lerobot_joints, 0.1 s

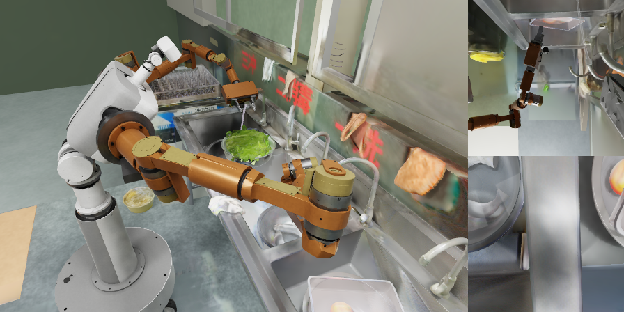R joints 60 19 -28 -116 70 68 70, 442 -469 82, 30 -2 -95, -4 -100 1, 84. L joints -61 38 16 -106 -143 27 -125, 480 72 286, -3 -91 -41, 100 -5 3, 61. Camera -18 -994 836, 31 76 -56, 93 -38 0
{"right_j1.pos": 60.5, "right_j2.pos": 19.1, "right_j3.pos": -28.2, "right_j4.pos": -115.6, "right_j5.pos": 69.7, "right_j6.pos": 68.2, "right_j7.pos": 69.9, "right_grip.pos": 100, "left_j1.pos": -61.4, "left_j2.pos": 38.1, "left_j3.pos": 16.0, "left_j4.pos": -106.2, "left_j5.pos": -143.3, "left_j6.pos": 27.5, "left_j7.pos": -125.5, "left_grip.pos": 72}

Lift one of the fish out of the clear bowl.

{"right_j1.pos": 60.5, "right_j2.pos": 19.1, "right_j3.pos": -28.2, "right_j4.pos": -115.6, "right_j5.pos": 69.7, "right_j6.pos": 68.2, "right_j7.pos": 69.9, "right_grip.pos": 99, "left_j1.pos": -54.2, "left_j2.pos": 36.4, "left_j3.pos": 8.6, "left_j4.pos": -107.0, "left_j5.pos": -148.7, "left_j6.pos": 22.9, "left_j7.pos": -120.7, "left_grip.pos": 71}
